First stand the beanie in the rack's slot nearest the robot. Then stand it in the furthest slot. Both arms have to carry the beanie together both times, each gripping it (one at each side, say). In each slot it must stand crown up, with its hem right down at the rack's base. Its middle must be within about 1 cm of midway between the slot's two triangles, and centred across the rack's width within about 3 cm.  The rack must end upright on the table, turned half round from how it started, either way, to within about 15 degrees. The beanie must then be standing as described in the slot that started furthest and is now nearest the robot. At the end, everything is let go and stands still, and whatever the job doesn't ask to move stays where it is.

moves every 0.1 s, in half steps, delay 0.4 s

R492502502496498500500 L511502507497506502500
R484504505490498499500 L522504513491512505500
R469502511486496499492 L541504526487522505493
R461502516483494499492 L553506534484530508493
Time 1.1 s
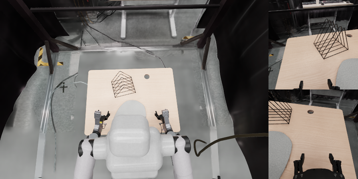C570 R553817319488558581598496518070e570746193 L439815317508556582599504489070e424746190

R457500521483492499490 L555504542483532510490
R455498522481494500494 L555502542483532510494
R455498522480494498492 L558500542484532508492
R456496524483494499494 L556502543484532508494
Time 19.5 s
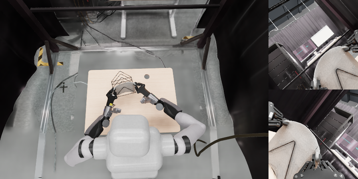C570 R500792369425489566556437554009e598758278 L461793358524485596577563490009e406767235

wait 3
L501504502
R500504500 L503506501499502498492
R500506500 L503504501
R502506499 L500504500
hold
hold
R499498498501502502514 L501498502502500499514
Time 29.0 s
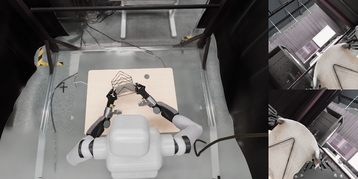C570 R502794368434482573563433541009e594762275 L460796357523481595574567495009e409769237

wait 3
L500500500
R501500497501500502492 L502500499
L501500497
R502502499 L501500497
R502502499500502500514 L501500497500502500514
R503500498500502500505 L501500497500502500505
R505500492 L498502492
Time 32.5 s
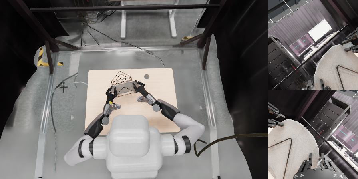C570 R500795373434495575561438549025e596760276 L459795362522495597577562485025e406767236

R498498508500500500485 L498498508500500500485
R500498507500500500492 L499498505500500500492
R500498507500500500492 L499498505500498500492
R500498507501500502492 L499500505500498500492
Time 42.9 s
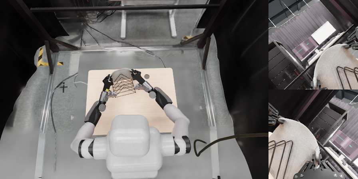C570 R493793398432487573561435545009e575765290 L452794387524487596575565490009e412771255

R502498496505500501492 L501500495
R501500495 L502502492504500500492
R501502495503500501492 L499502491505500501492
R501502495503500501492 L499504494
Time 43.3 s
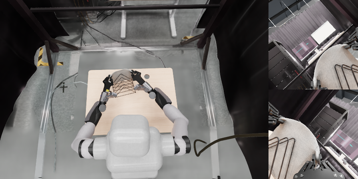C570 R493795398433486572561435545009e574765290 L452795387524486596575565491009e413772255

R502502496503500501492 L500502496
hold
hold
hold
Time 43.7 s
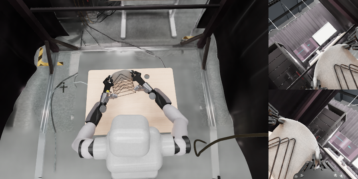C570 R494794397433484572562434543009e573766290 L452795386524484596575566493009e413772255

hold
hold
hold
hold
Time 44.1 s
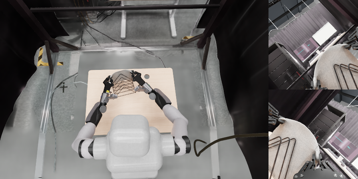C570 R494795396433483572562434543009e573766290 L452796385524483596575566493009e413772255

L502500499
R499500498 L501500497
R501500497500500500514 L501500497500500500514
R501500497500500500505 L499500498501498502505
R506500494 L498500492
R509502492 L497504488
R513502487 L496502481
R514500485 L495500480
R513500487 L494498483
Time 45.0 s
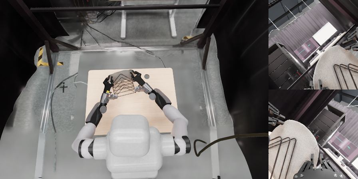C570 R494795396433483572562434543014e574766289 L452795385523483596575566494014e413772254

R515492486 L491492482
R517484485 L490484480
R513488490 L492488486
R505496497 L495494496
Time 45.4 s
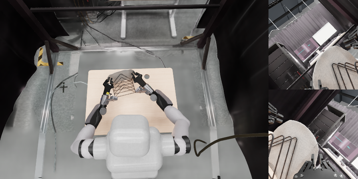C570 R497795393432483572562434543013e577766287 L452796381524483596575566493013e411772251

L496498500
L494498501
L494498501
L494498501
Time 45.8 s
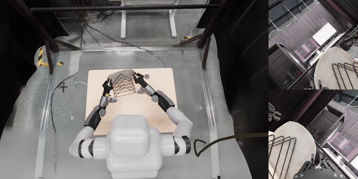C570 R499793391433483572562434543013e581765285 L452794378524483596574566493013e410771249

hold
hold
hold
hold
R508502490497504502500 L503498498492502502500
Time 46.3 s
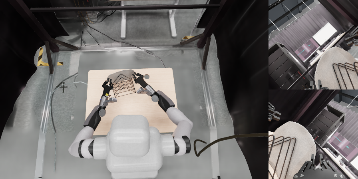C570 R499793391433483572562434543013e581765285 L451794378523483596574566493013e409771249

R515504482492506502500 L507498496487504505500
R524508467484508505500 L511492491477504509500
R534508459480510505500 L514492489469504514500
R536510451480510505500 L520484486469508514506
R534510452481510507500 L520484486469508514506
R534510452479510508500 L518484487469506514506
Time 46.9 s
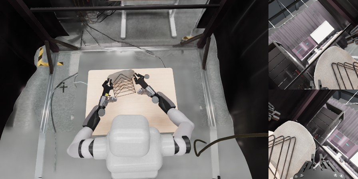C570 R502793389436486576565438544013e585765280 L452794378525495597572568485013e406768247

R537510452478512506500 L519484489469506514500
R537508452480512505500 L519484493469506514500
R534508452480510505500 L520482498469508514500
R534510452478510506500 L524484502469508514500
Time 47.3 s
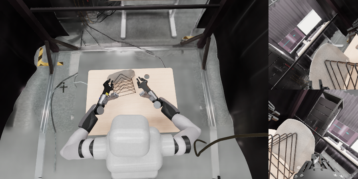C570 R509795380443495582572448547013e594763271 L455794375528522594563569465019e398763245

R537510452479512508500e530482452 L525486503470506516500
R535508453481512507500e526480454 L528486504472506515500
R537510452478512506500 L527484507470508513500
R535510453478512506500 L527486507470508513500
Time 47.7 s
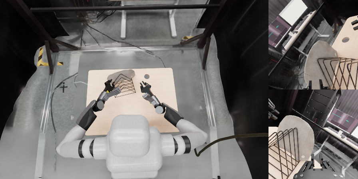C570 R516797371450506587578458548013e602760263 L458793373528547584554564446020e395760251

R535508453480510505500 L527484510470506516500
R534510452480510505500 L526488508470506516500
R537510452480512505500 L525484511472508515500
R535510453478512506500 L522488510470506516500
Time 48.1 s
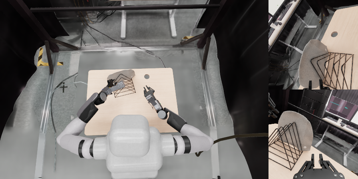C570 R524799362458517589584470546013e607755255 L462793373525569568546554429020e395756266

R535508453478510506500 L523490512470506516500
R535508453480510505500 L524492513470506516500
R535510453480512505500e523460479 L521496515470506516500
R535510453480512505500 L519498516471506517500
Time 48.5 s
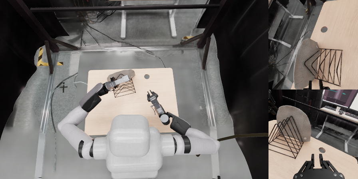C570 R531801353464529589589480542013e613748251 L467792372519586548538539416020e398748284

R533508457481510504500 L516502516473506516500
R522504471488506503500 L512500512481504511500
R517502478490504503500 L509500511485502509500
R516502481490506503500 L509502507485502509500e532448534
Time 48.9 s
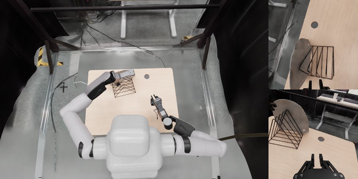C570 R538803344470541586593490536013e618740248 L471793373512596526531521407020e404737300

R516502481492506502500 L510502505486504508500e531446533
R511502484494504501500 L502498511491504508500
R511502487494502501500 L502500508492502507500
R508500493 L503500505495502503500
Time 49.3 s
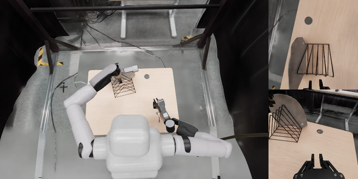C570 R543804339473547584594496533013e620733248 L474794374507599511528509404020e412728310

R508500493497502502500 L504502502495502503500e517468513
R508502490497504502500 L504502502493500504500e521462515
R508500490497504502500 L498498508495502508500
R507500491 L501498506494502506500
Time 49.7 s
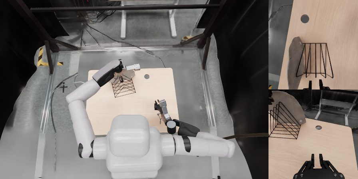C570 R544804336474550582595498531013e622730248 L475794375503600506526505404020e417721314

R503500498 L499500503
hold
hold
hold
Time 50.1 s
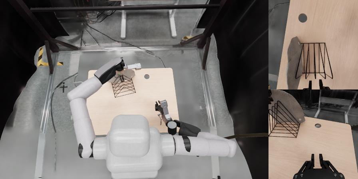C570 R546804334475552581596500529013e622727248 L476794375501600500526500403020e420717316

L500514500
L502526499500502500500
L502522496
L502518499e504490502
L501518502e505486504
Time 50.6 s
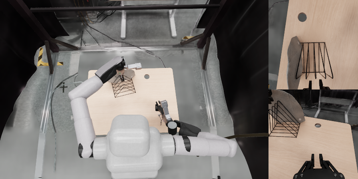C570 R546805334475552581596500529013e623727249 L476794376500600500526500403020e422716316

L493518504
L498516501
L502510499
L501512497
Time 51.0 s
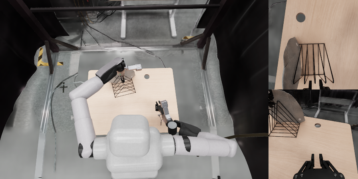C570 R546805334475552582596500529013e623727249 L476799375501600499525499403020e422717316

L500512500e504486502
L502516499e505486504
L495506503
L498504501
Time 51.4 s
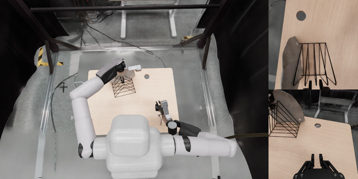C570 R546805335475552582596500529013e623727249 L476801376500600500525500403020e423716317

L498504501
L500504500500500500480
L500502500500500500480
L500502500500500500489e504484502
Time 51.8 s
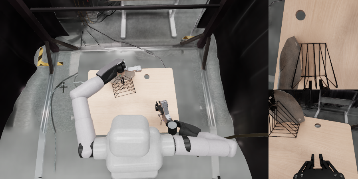C570 R546805335475552582596500529013e623727249 L476803375500600500525500403020e424715317

Le504482502
hold
hold
hold
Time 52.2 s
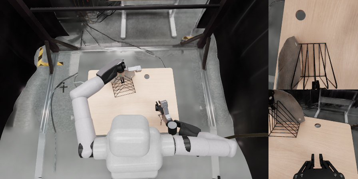C570 R546805335475552582596500529013e623727249 L476804375501600500525499403003e424715317

hold
hold
hold
hold
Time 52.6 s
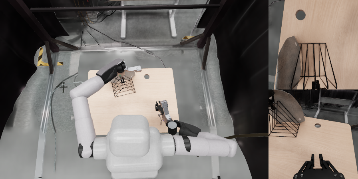C570 R546805335475552582596500529013e623727249 L476804375500600500525500403003e424714317

hold
L500494500501502502498
L499490498
L500488500503504501498
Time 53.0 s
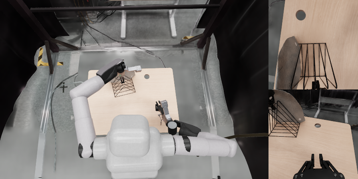C570 R546805335475552582596500529013e623727249 L476804376500600500525500403003e424713317

L500486504504508500498
L499488505504516500498
L499490505504520500498
L498494504503528501498
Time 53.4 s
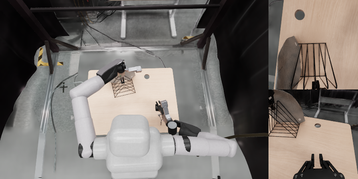C570 R546805335475552582596500529013e623727249 L476803375499600500523500403003e424712317

L498494504503536501498e501472502
L498494504503542501498e504470502
L499494505503546501498
L499494505501546502498
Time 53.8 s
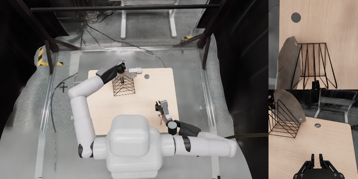C570 R546805335475552582596500529013e623727249 L476802375500600502511502401003e423710317

L499494505500546500498
L499494505502548499498
L499494505503546501498
L498496504501546502498
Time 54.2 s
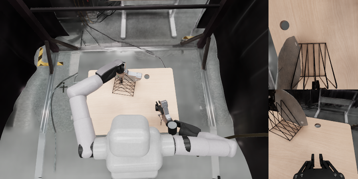C570 R546805335475552582596500529013e623727249 L476802375500600502476502403003e423706317

L499494505500546500498
L501494506502546499498e513480502
L500494507503546501498e514478503
L499494505503546501498
